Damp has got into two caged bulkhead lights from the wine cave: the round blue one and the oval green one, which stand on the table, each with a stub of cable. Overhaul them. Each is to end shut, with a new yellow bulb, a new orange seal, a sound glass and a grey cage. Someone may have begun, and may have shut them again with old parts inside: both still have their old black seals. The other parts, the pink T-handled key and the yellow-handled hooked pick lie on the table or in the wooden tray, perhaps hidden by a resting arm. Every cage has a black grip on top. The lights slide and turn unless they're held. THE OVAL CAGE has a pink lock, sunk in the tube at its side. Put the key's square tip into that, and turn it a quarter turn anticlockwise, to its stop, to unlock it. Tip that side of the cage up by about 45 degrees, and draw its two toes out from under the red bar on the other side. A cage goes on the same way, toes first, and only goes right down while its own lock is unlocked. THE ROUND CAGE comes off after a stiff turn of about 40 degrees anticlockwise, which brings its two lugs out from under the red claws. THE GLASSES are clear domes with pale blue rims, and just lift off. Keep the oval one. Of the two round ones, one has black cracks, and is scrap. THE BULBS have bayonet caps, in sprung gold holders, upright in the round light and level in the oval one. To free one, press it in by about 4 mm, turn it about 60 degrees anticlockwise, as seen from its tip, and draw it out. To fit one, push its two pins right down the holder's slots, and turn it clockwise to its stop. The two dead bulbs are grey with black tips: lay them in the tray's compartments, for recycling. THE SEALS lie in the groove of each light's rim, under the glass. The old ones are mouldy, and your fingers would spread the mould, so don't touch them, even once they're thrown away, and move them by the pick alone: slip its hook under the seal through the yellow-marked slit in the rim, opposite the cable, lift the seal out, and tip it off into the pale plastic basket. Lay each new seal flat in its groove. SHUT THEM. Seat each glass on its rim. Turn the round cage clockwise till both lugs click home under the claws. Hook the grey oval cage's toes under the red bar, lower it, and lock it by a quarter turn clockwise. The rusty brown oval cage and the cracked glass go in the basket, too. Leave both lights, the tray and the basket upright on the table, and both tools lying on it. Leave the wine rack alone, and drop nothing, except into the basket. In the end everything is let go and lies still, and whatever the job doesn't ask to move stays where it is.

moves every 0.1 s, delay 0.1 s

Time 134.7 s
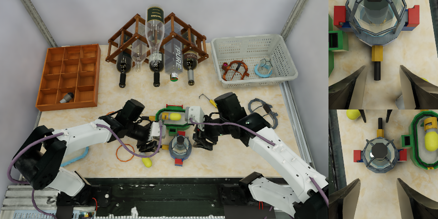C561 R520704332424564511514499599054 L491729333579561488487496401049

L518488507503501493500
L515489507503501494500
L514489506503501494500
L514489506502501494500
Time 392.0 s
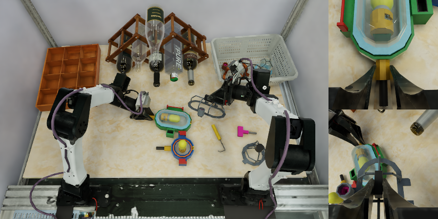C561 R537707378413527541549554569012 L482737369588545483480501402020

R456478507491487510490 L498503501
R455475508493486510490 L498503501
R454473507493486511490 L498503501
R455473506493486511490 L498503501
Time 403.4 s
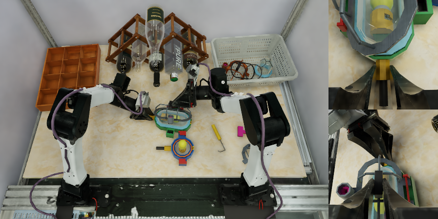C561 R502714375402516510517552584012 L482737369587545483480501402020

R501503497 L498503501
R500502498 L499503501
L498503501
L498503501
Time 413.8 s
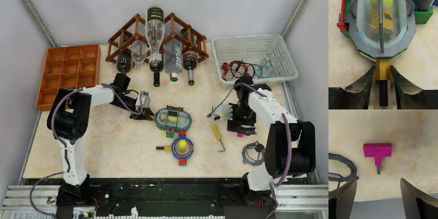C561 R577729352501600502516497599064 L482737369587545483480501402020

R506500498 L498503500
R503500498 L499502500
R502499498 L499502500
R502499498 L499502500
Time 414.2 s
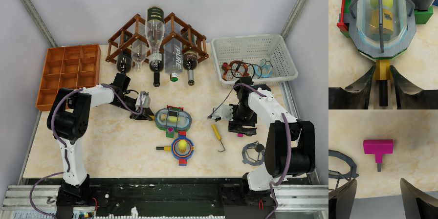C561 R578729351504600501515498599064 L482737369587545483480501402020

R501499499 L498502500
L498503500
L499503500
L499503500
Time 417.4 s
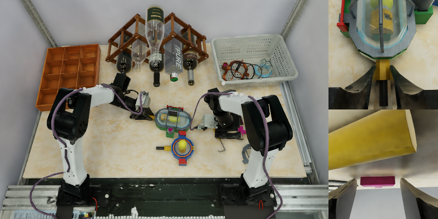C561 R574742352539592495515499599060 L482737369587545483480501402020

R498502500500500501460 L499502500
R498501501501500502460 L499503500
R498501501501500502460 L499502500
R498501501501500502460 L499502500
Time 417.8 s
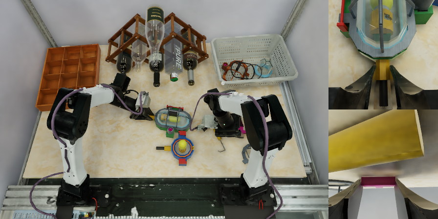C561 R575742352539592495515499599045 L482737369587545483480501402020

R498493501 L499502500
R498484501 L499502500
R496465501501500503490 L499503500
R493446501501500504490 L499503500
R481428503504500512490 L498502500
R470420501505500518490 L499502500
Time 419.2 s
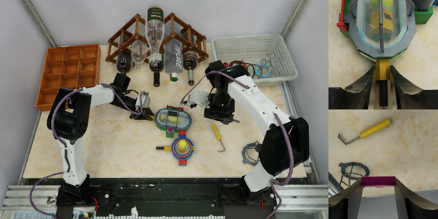C561 R550709353493600502517500599045 L482737369587545483480501402020

R450477497508500532490 L499502500
R448481500508500533490 L499503500
R447485500508500533490 L499502500
R446485501509500533490 L499502500
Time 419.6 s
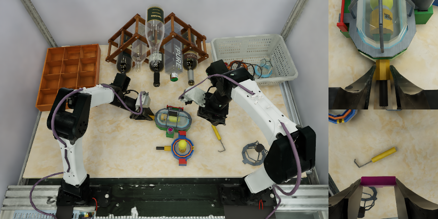C561 R539706351468595505519502598045 L482737369587545483480501402020

R445484503510500534490 L499502500
R444481504511500535490 L499502500
R443477506512500536490 L499502500
R443475508512499536490 L498502500
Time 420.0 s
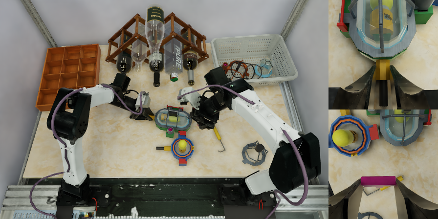C561 R526709349446584508521504598045 L482737369587545483480501402020

R443473508513499536490 L499502500
R443471509513499536490 L499502500
R456470510512499529490 L499502500
R459467511513499528490 L498503500
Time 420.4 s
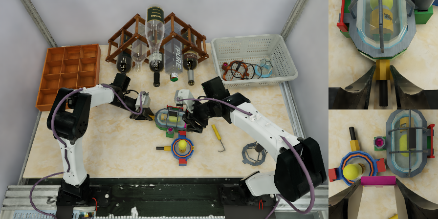C561 R513711348427568512522506597045 L482737369587545483480501402020

R463466511513499526490 L498502500
R465469508512499525490 L499503500
R470468506512498521490 L499502500
R477470508512498518490 L499503500
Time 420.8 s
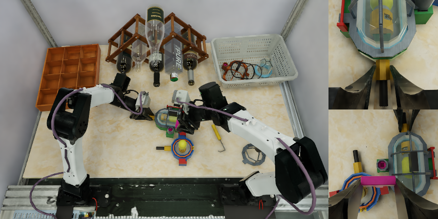C561 R505711349418555516523507597045 L482737369587545483480501402020

R482474508511498515490 L499502500
R486480506510498512490 L499502500
R488484504509497511490 L499502500
R489486504509497510490 L499502500
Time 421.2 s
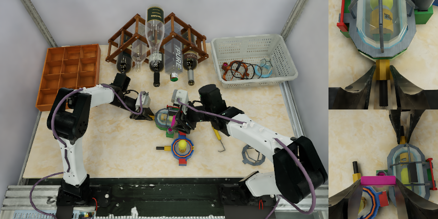C561 R502710350414547518524506597045 L482737369587545483480501402020

R489488503508497509490 L499502500
R489489504508497508490 L499502500
R490487504508497507490 L498502500
R491484504507497507490 L498502500
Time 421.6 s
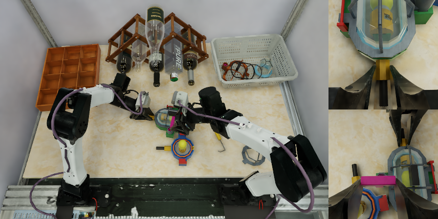C561 R501711350412544519523505597045 L482737369587545483480501402020

R493483503507497506490 L499502500
R493482503507497506490 L499502500
R493483503507497506490 L499502500
R494483503507497506490 L498503500
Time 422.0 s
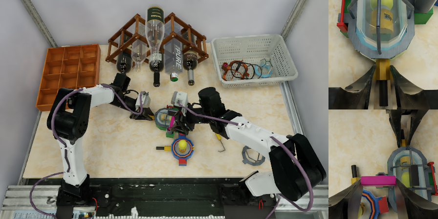C561 R500712351412543519523505597045 L482737369587545483480501402020

R494484502507498505490 L499502500
R494484502506498505490 L499502500
R494484503506498505490 L499502500
R495484503506498505490 L499503500
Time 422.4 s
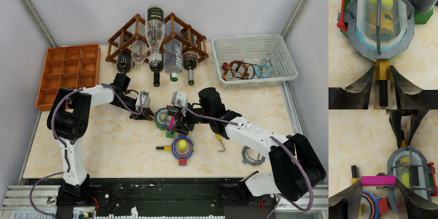C561 R500712351412543519523504597045 L482737369587545483480501402020

R495485502506498505490 L499502500
R495485502505498504490 L499502500
R495486503505498504490 L499502500
R498493502 L499502500
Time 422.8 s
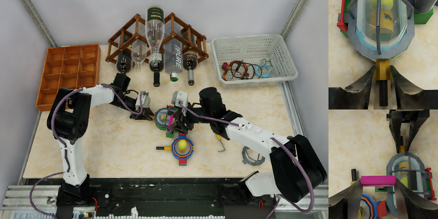C561 R498708351409537519520500598046 L482737369587545483480501402020

R504506502497502497490 L499503500
R506513501495504494490 L499502500
R507513501494504494490 L499502500
R507514501494504494490 L499502500
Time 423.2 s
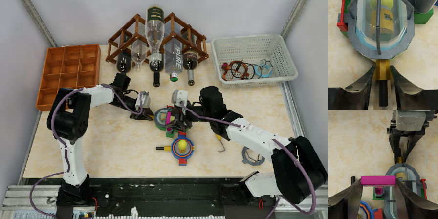C561 R497704351407532518518497598046 L482737369587545483480501402020

R506514501495503495490 L499502500
R505513500496503495490 L499502500
R503510500497502497490 L499502500
R502507500498501498490 L499503500
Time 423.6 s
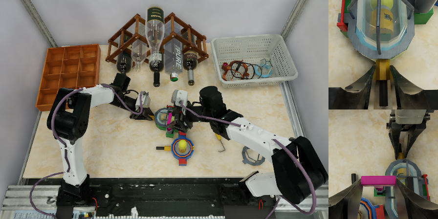C561 R498706351409536519520499598046 L482737369587545483480501402020

R501504501 L499502500
R500502500 L499502500
L499502500
L499502500
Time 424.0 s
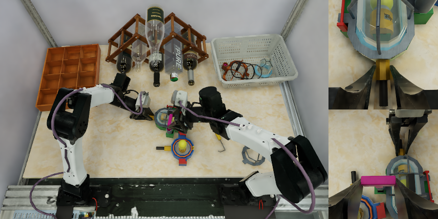C561 R499708351410538519521500598046 L482737369587545483480501402020

L499502500
R496500501500502501490 L499502500
R493500503501503501490 L499502500
R494500504501504501490 L499502500
R495503503501503501490 L499502500
R497505502 L499502500
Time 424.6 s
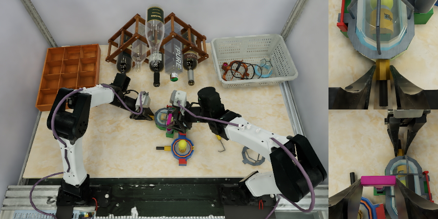C561 R498708352410539521523500597046 L482737369587545483480501402020

R497505502 L499502500
R498509500 L499503500
R499511498 L499502500
R499511497 L499502500
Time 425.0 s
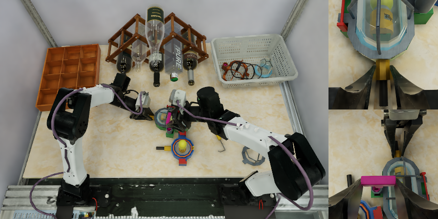C561 R497708353410538523524499597046 L482737369587545483480501402020

R500509496 L499503500
R500507496 L499502500
R500505496 L499502500
R500505496 L499503500
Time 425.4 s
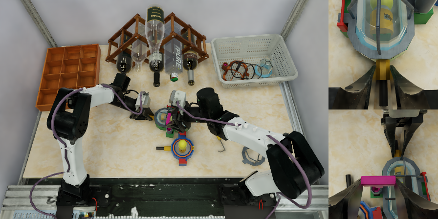C561 R497709353410538523524499597046 L482737369587545483480501402020

R500505496 L499502500
R500505496 L499503500
R500502498 L499502500
L499502500
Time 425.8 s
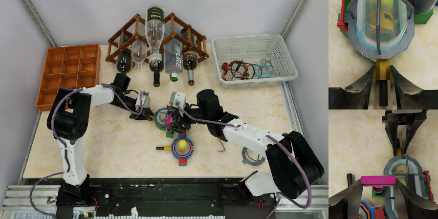C561 R497711352410538523525500597046 L482737369587545483480501402020

L499502500
L499502500
L499502500
L499502500
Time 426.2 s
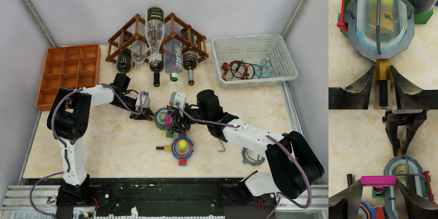C561 R497711352410537523525500597046 L482737369587545483480501402020

R500501498 L499502500
R499502497499501499490 L499502500
R499503497 L499502500
R500501498 L499502500
L499502500
L499502500
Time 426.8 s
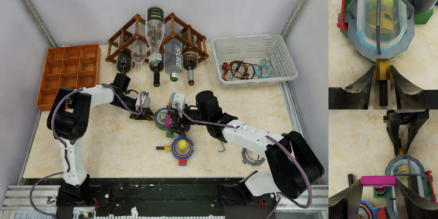C561 R497712352411538523525500597046 L482737369587545483480501402020

L499502500
L499502500
L499503500
L499502500
R501502499 L499502500
R501504499 L499502500
R501505500 L499502500
R501504501 L499502500
R500502502 L499503500
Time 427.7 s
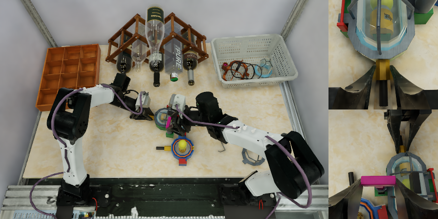C561 R497713351411539523525501597046 L482737369587545483480501402020

R499502501 L499502500
R499503501 L499502500
R499505501 L499502500
R500506501 L499502500
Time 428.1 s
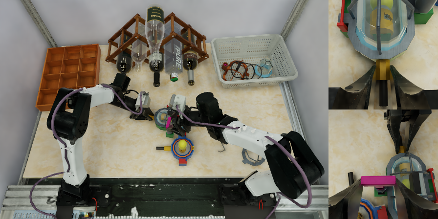C561 R497713351411539523525500597046 L482737369587545483480501402020

R499508501 L499502500
R499507501 L499502500
R499506501 L499502500
R499506502 L499502500
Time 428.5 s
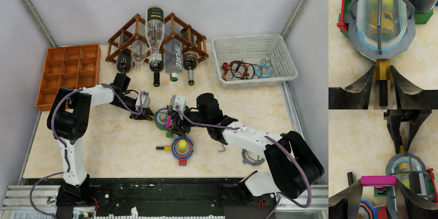C561 R497714351411538524526500597046 L482737369587545483480501402020

R499506502 L499502500
R499506501 L499502500
R499505501 L499502500
R499504501 L499502500
L499502500
